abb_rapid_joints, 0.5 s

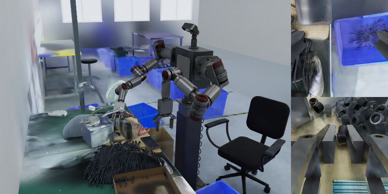R joints 159 -93 -124 -18 72 42 -51, 576 59 18, 38 67 -64, 86 -50 -1, 14. L joints 22 44 -37 -110 -83 109 14, 349 394 124, 0 -2 -100, -100 -4 0, 82. Camera 938 1675 853, -32 -88 -34, -94 34 0
T_ROB_R: MoveAbsJ [158.5,-92.7,-123.9,-18.0,71.7,42.5,-50.8], vmax, fine, tool0;
T_ROB_R: g_MoveTo 14.0;
T_ROB_L: MoveAbsJ [22.0,44.5,-36.8,-109.7,-82.9,109.1,13.9], vmax, fine, tool0;
T_ROB_L: g_MoveTo 81.8;

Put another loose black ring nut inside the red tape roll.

T_ROB_R: MoveAbsJ [156.9,-90.2,-124.5,-25.1,68.8,44.8,-45.2], vmax, fine, tool0;
T_ROB_R: g_MoveTo 2.0;
T_ROB_L: g_MoveTo 82.5;
